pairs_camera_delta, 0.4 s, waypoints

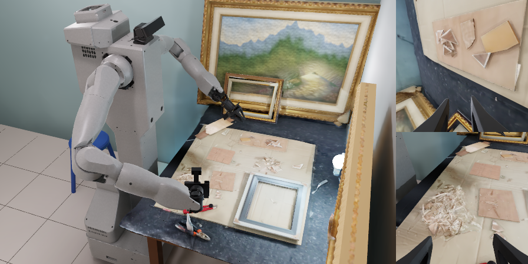R -3 231 1656, 3 -23 97, 100 0 -3, 62. L 269 -75 2216, 71 70 7, -56 50 66, 23. Camera 1301, 0 -83 -56

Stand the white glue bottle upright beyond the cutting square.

R: position x=-44 y=+137 z=-73 rotation rx=-7.2 ry=+9.0 rz=+8.4 grip=+1 | L: position x=-1 y=+0 z=+0 rotation rx=+0.0 ry=-0.1 rz=+0.0 grip=+1
